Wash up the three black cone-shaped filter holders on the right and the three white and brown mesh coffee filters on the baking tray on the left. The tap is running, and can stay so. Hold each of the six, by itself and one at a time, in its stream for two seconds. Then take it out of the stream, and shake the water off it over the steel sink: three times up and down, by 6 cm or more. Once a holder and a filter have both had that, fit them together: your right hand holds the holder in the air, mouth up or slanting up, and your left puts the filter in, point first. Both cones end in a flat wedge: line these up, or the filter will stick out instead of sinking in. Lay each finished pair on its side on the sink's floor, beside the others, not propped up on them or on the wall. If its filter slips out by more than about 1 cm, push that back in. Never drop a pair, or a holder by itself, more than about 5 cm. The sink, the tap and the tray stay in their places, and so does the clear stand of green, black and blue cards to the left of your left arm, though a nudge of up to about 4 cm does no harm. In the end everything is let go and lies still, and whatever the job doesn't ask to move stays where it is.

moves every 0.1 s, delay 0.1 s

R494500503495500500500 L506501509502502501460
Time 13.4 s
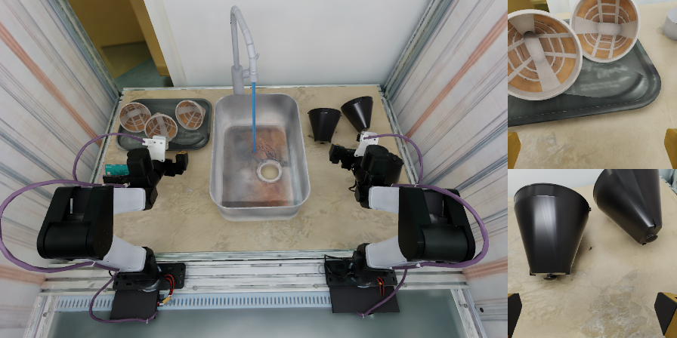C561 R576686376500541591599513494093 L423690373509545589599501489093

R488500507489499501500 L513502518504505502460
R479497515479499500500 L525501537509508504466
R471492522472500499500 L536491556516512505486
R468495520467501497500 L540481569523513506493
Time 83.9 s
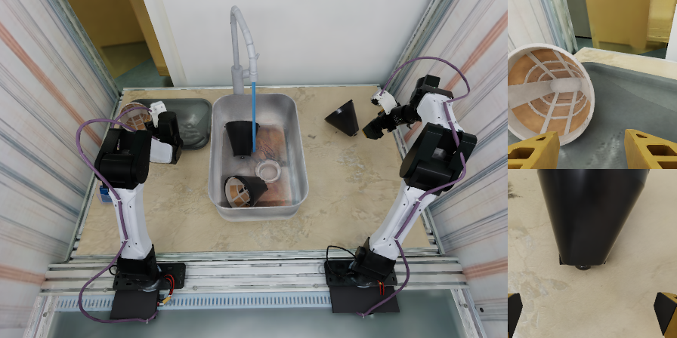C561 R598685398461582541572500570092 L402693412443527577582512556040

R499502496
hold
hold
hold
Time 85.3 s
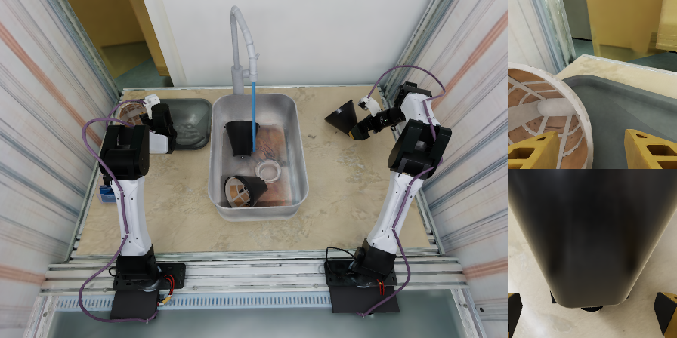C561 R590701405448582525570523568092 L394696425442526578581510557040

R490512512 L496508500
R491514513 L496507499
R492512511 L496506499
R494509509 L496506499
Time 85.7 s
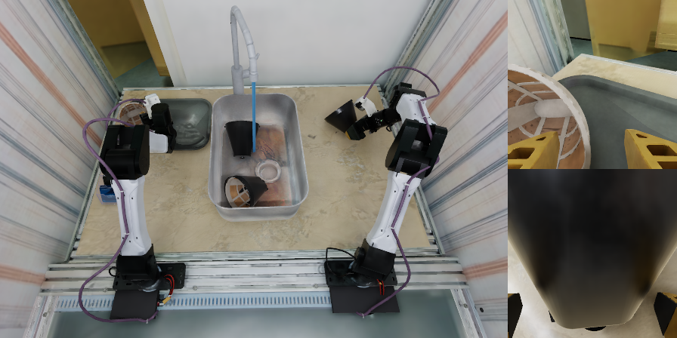C561 R588703406448582525570524567092 L394697425443526578582511557040

R495507507 L497506499
R496506506 L498504500
R496506506 L499502500
R496506505
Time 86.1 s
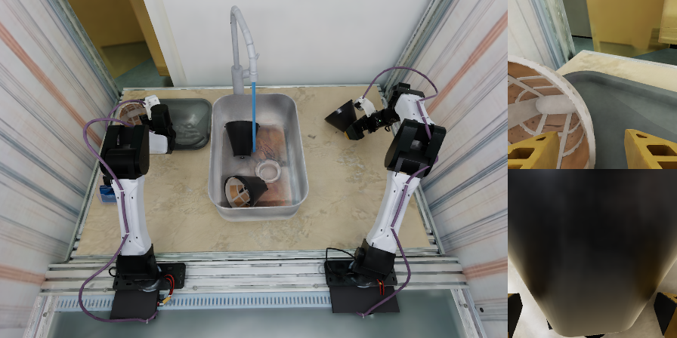C561 R588703407448582526571524567092 L393698424442527577581512557040

R496506504 L500498501
R497505503 L500498501
R499503501
hold
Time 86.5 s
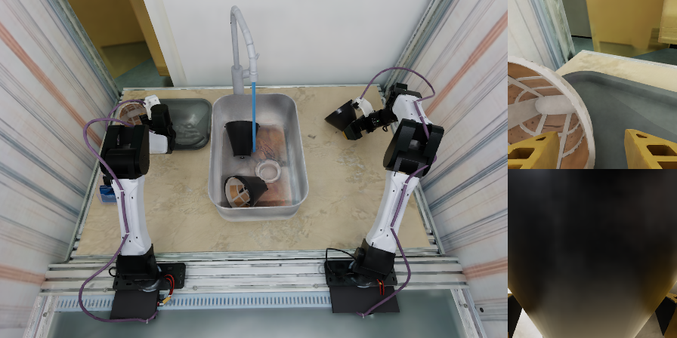C561 R587705408448581526571523567092 L393698425442527577582512557040

hold
hold
hold
R501499499500500500460 L500500500501500500460
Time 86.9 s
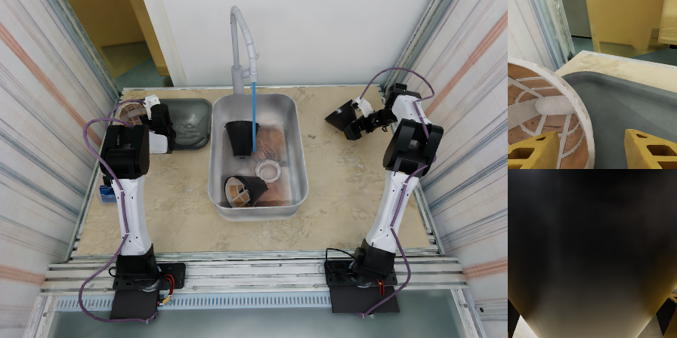C561 R587705408448581526571523567092 L393698425442527577582512557040

R501499500500500500460 L500500500501500500460
R501499500500500500460 L500500500501501500483
R501499500500500500460
R501499500501500500460
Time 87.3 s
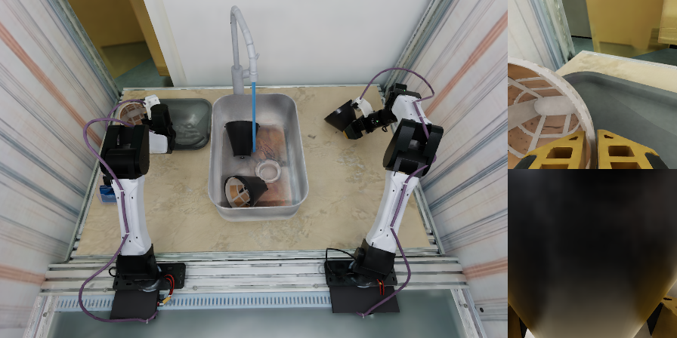C561 R587705408448581526571523567077 L393698425443527577582512556003

hold
R499487497 L502488495
R499475493 L503475491
R489452486503498501490 L517459481498507502498
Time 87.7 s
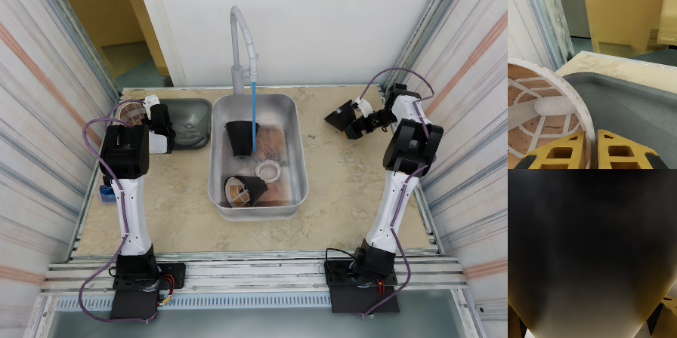C561 R586705408448581526570523567077 L393698425443527578582512556003

R479430480507496503490 L531442471495513504498
R463411477512492505490 L548431467494521506498
R451399480519490507490 L562427469495527508498
R439402481522486509490 L570436468493531509498
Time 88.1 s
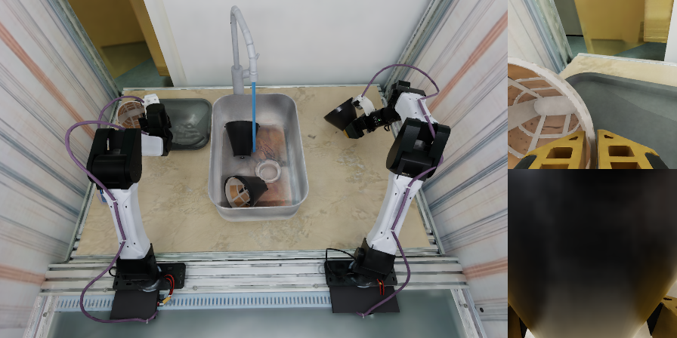C561 R580690402445579528568522570077 L402683416454529584589518543003

R435411481522485510490 L570450465490532510498
R435420483522484509490 L566456463488532511498
R436424483523484509490 L563455461488531511498
R436428482524484508490 L563453460488531511498
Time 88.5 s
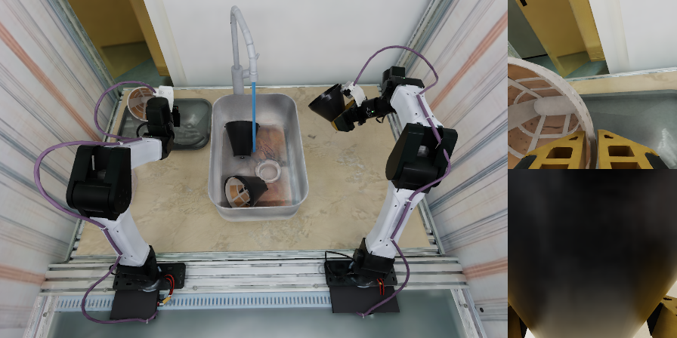C561 R562673396435570530557518580077 L420669408475532592595527516003

R435430481525484508490 L563454458488531512498
R445441485523487507490 L565459457488532512498
R456451489520489506490 L566458457489533512498
R475463495515494505490 L568461455489534511498
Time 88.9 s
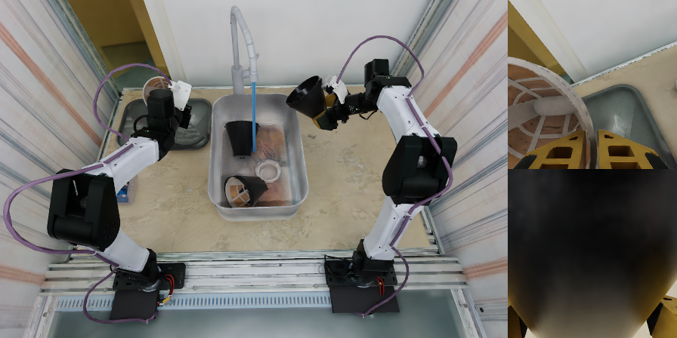C561 R541659389426560529540506591077 L442655398503541591590538480003

R488471499512497503490 L569465453489535511498
R496473500510499503490 L569473451489535511498
R497472499509500502490 L569480450489535511498
R498472499509500502490 L568487448489535511498
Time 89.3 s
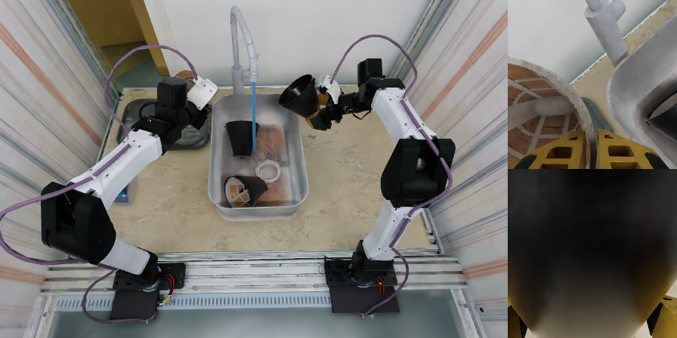C561 R539659389424559529539504592077 L464647388528551581573543447003

R498473498509499502490 L568491449489536510498
R499475498508499502490 L567500451488535510498
R499483499506499501490 L565510454487534511498
R499493500 L554516458488529510498
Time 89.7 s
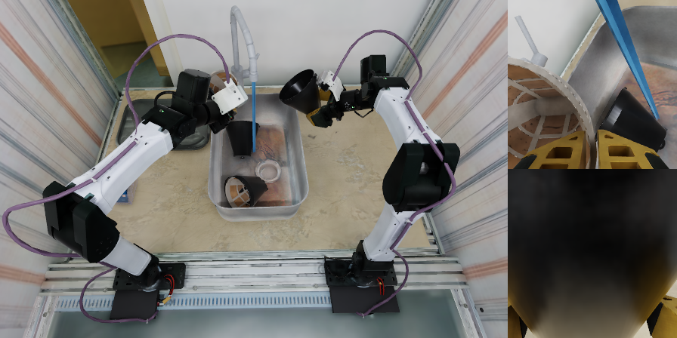C561 R538653389423556532538499592077 L484643378547559566550543425003

L541514463489524508498
R500502501 L522506472493515505498
R500502501 L510499481496509503498
R500502501 L503495485498505501498
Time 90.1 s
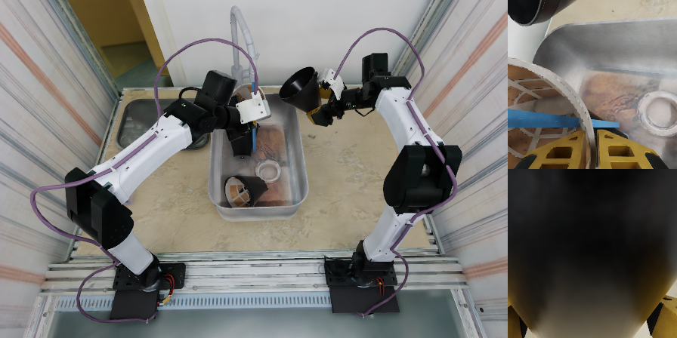C561 R538651389423555533538498592077 L496648371554568549529539413003

R501502501 L502494488498503501498
R501502501 L503493489499503500498
R500502501 L503493489499503500498
L503494490
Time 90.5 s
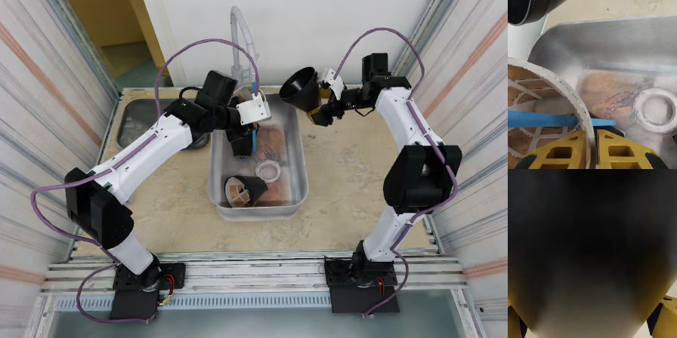C561 R538651389423555533538498592077 L497648370555569547528538412003

R501502501 L501495493
R501502501 L500494496
R501502501 L499493498
L499494499
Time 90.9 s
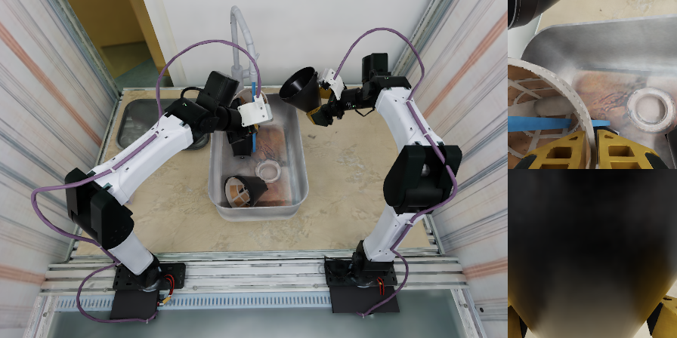C561 R538651389423555533538498592077 L497649368555570545526537411003

R500502501 L499494499
L499494499
L499495499
R501501501 L499495499
L499495499
L500498500
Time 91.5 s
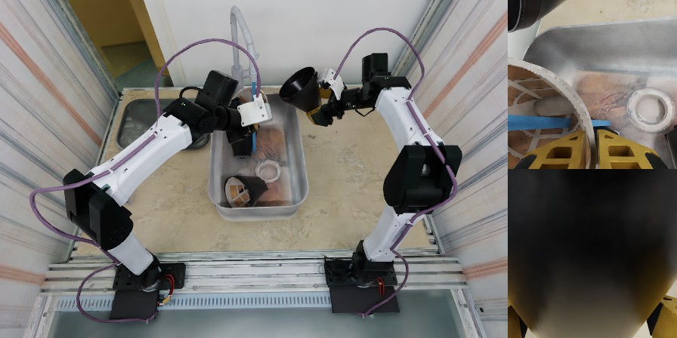C561 R538651389423555533538498592077 L497647368555569546526538411003

hold
hold
hold
hold
L500502501
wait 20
L493502489500501500498
L486504477500502500498
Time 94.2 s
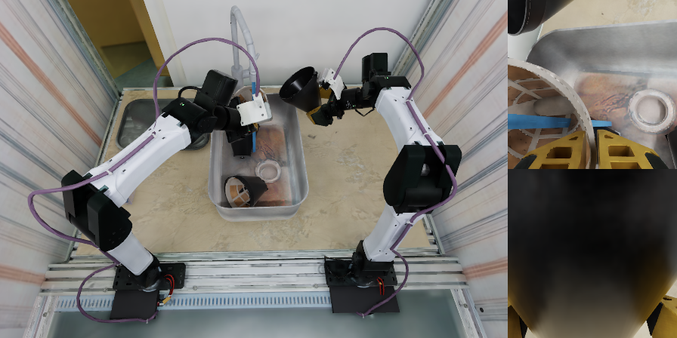C561 R538651389423555533538498592077 L497647368556569546526538411003

L473497455501504500498
L465481438504506498498
R487498497500499500490 L462464432506507497498
R475495495502498500490 L462461429505508497498
